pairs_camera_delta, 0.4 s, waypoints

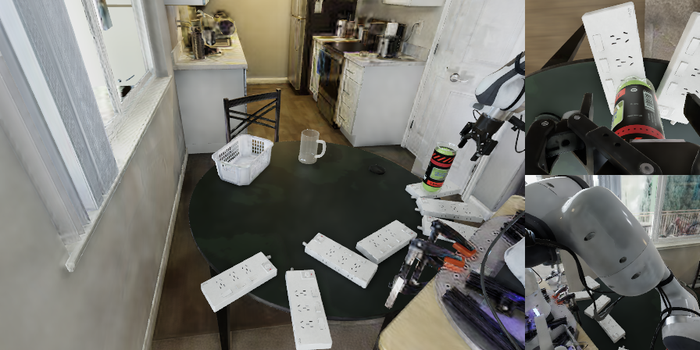R 796 -83 1110, -16 76 63, 3 64 -77, 84. Camera 738, 1 -83 -55

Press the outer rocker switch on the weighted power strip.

position x=-11 y=+28 z=+79 rotation rx=+8.2 ry=-4.8 rz=+8.3 grip=-60
